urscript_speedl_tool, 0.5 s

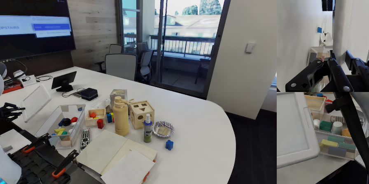R -779 519 796, 77 21 60, 16 -98 14, 24. Camera 653, 0 44 90, 100 1 0

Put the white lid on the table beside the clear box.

speedl(in_tool([0.052, -0.145, -0.090, 0.84, 0.45, -0.26]), a=5)
rq_move(255)
